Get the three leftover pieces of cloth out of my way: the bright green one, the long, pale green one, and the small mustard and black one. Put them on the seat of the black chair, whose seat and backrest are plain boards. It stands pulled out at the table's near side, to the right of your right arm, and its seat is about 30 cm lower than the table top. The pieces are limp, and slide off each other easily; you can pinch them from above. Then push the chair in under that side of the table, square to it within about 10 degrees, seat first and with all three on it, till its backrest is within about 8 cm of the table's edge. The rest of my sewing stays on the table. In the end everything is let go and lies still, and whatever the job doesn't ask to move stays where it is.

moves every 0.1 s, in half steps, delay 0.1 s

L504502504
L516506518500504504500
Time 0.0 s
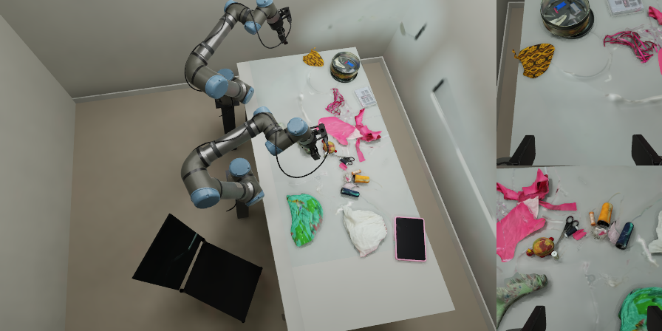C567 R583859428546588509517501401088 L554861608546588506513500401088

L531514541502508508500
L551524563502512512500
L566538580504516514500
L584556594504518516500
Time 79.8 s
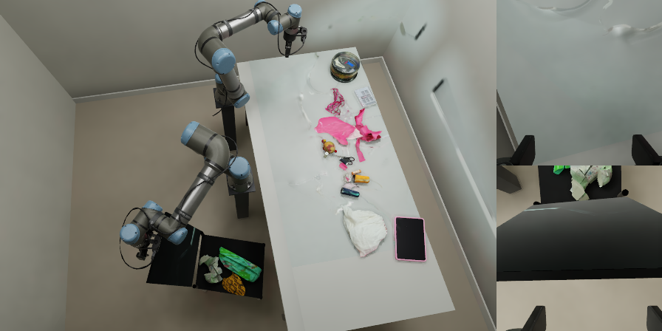C567 R377901320500600500482500402088 L560893611500600500488500401088

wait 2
R500512500
R502524498
R504532498
R504534498
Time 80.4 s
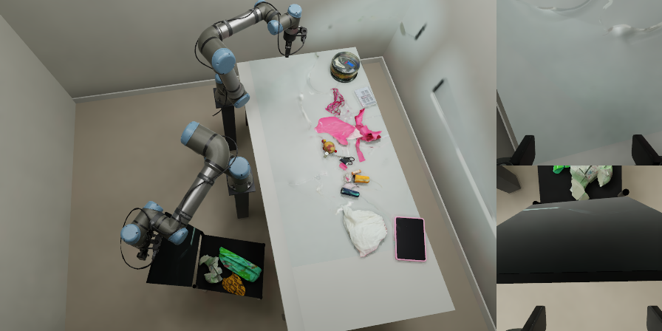C567 R377904320500600500482500402088 L560893611500600500488500401088

R504534498
R504534498
R506534498
R506532500502498500500
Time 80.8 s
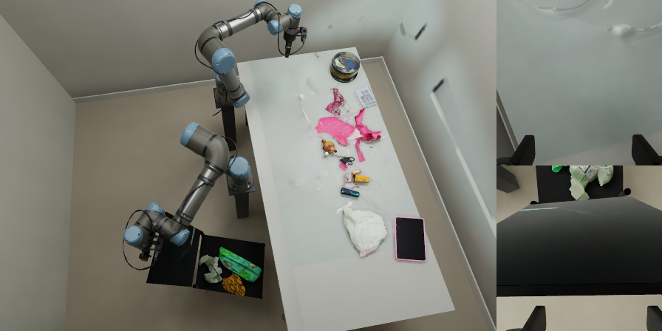C567 R378910320500600500482500402088 L560893611500600500488500401088

R508520498
R508508498
R510502496
R512500498
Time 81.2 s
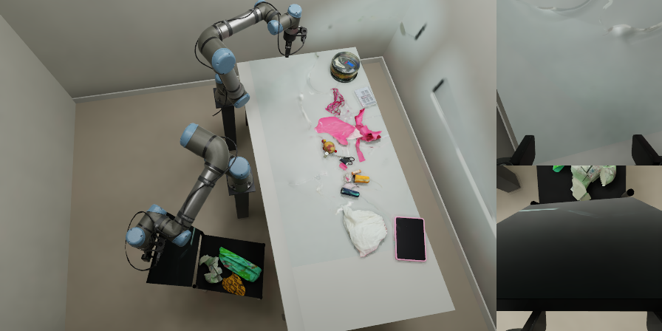C567 R379913320500600501483501402088 L560893611500600500488500401088

R512500496
R516500496
R518500494
R522498497
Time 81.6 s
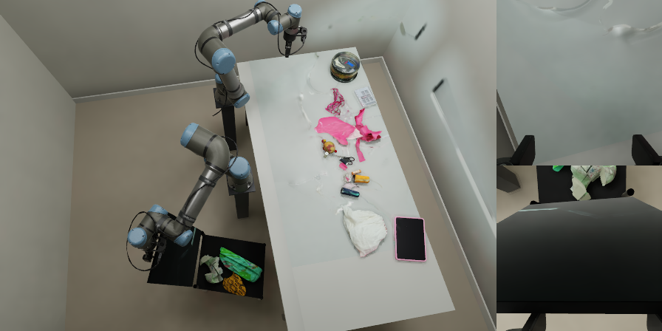C567 R381914319499600501483501402088 L560893611500600500488500401088

R528498493
R534500491
R536500487
R536500487498498498500
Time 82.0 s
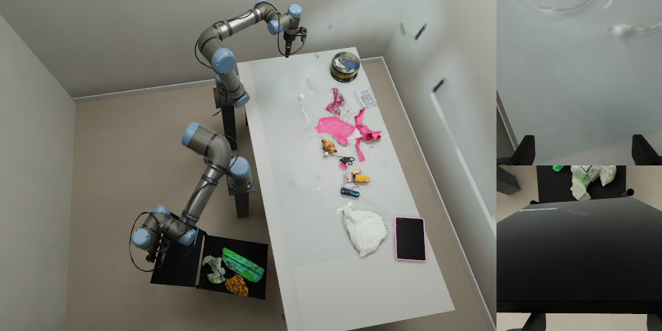C567 R385913318499600501483501402088 L560893611500600500488500401088

R534498487
R536500489
R538500489
R530500491
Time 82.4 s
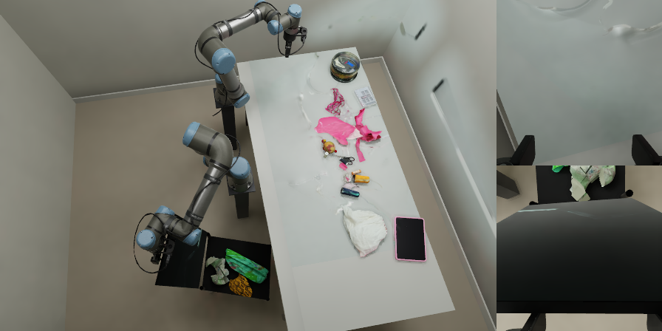C567 R391913317500600500483500401088 L560893611500600500488500401088

R528498487500496500500
R526500485
R532500481
R532500481500498498500
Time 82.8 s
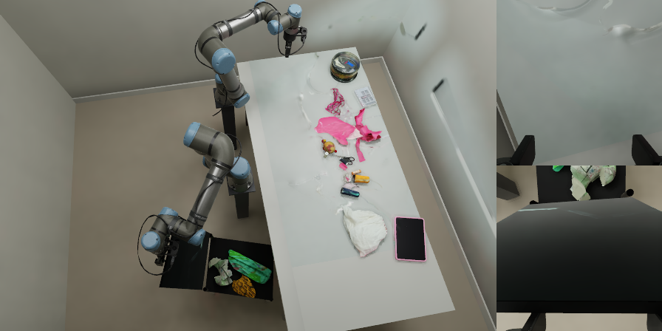C567 R395913314499600500485500401088 L560893611500600500488500401088

R534500481500496498500
R500500500500500500500
R500500500
R472502519
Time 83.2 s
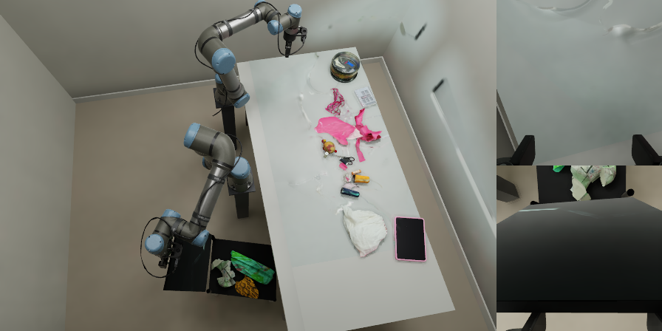C567 R398913313500600500485500401088 L560893611500600500488500401088

R490500506
R494500504
hold
hold
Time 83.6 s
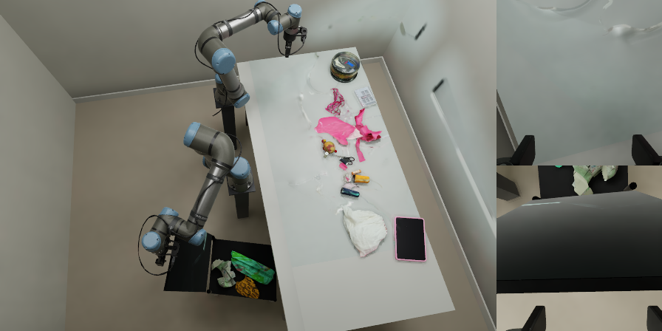C567 R395914314500600500485500401088 L560893611500600500488500401088

R510500496500498500500
R520500496500496500500
R520500496
R514498498
R510498498
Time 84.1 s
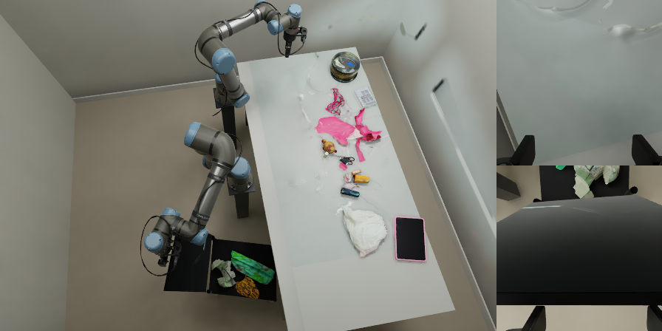C567 R398914314500600500487500401088 L560893611500600500488500401088

R512498500
R512500500
R512500498
R516500498
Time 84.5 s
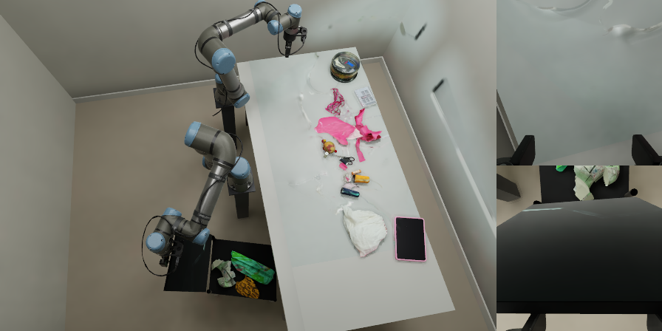C567 R400914314499600500487500401088 L560893611500600500488500401088

R522500497
R530500495
R532498491
R536500489500498498500
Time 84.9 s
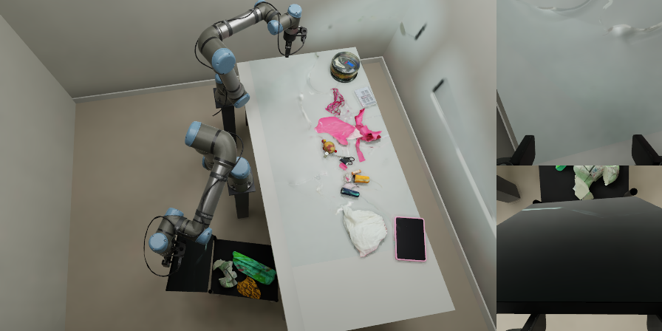C567 R403914313499600500486500401088 L560893611500600500488500401088

R536500489
R536500491
R538500491500498500500
R536500491
